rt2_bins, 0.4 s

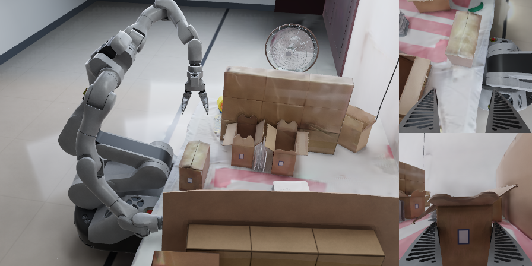R 508 -412 88, 98 22 1, 22 -98 0, 118. L 331 142 251, 3 -31 -95, -100 -9 0, 119. Camera 535 -1546 1286, -9 82 -56, 99 11 0

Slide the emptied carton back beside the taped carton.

0 129 157 134 129 127 156 91 128 128 128 128 128 128 0
